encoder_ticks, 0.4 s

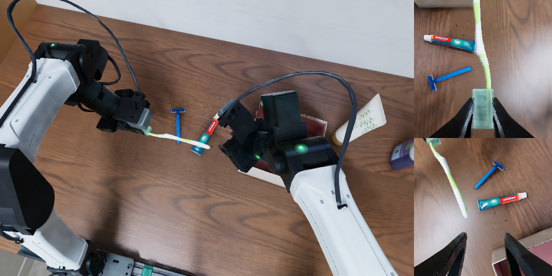R joints 26 97 78 -41 -26 -27, 346 -7 179, 21 58 -79, 87 -47 -11, 43. L joints 8 110 92 -81 34 107, 338 209 152, -5 -57 -82, -100 8 0, 20. Camera 141 -9 760, 33 8 -94, 24 -97 0
2342,3154,2933,1581,1755,1736,43,2137,3301,3097,1129,2439,3266,20

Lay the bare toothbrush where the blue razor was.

2368,3232,3005,1549,1626,1480,42,2137,3301,3097,1129,2439,3266,14
